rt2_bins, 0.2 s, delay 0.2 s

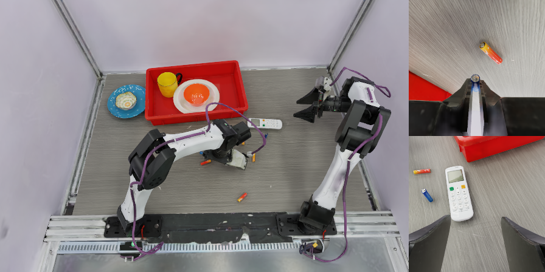R 426 -330 118, 31 92 -24, 95 -32 -1, 65. L 260 37 56, 20 14 -97, -94 32 -15, 9. Camera -176 18 947, 50 3 -86, -1 -100 -4

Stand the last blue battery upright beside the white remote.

0 128 128 128 128 128 128 64 131 110 131 104 121 140 255
